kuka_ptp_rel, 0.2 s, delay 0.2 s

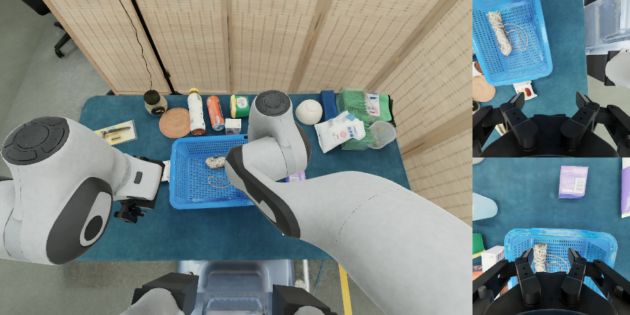R joints 11 11 12 -126 -5 139 60, 521 -39 168, 5 0 -100, -98 -19 -5, 60. L joints -1 -41 0 -154 0 114 46, 333 244 309, 1 1 -100, -100 4 -1, 85. Camera 244 1 858, 36 5 -93, 10 -99 -1

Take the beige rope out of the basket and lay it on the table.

R: PTP_REL {A1 2.26, A2 2.11, A3 0.35, A4 2.41, A5 -2.12, A6 0.61, A7 3.52}
R: GRIP(59.9)
